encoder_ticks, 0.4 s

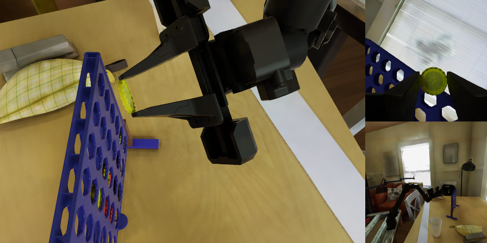R joints 15 123 66 73 25 -38, 564 73 261, 95 -19 25, -29 -82 50, 29. Camera 645 225 532, -30 -34 -89, -75 67 0
2217,3452,2802,2879,2334,1616,29

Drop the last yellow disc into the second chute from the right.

2199,3479,2851,2884,2333,1581,24
